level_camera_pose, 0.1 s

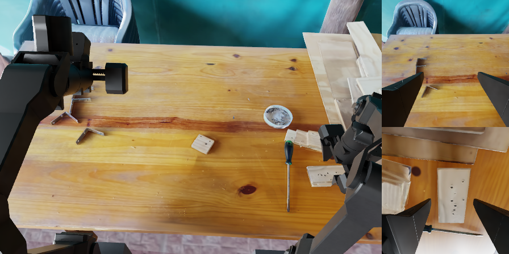R 376 690 367, 0 100 0, 5 0 -100, 69. L -221 453 483, 3 64 76, 100 1 -5, 86. Camera 739, 0 80 60, 100 0 0
R594673342500600500505500400069 L445613371503564576600501495086

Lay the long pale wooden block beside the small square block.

R594676342500600500504500400068
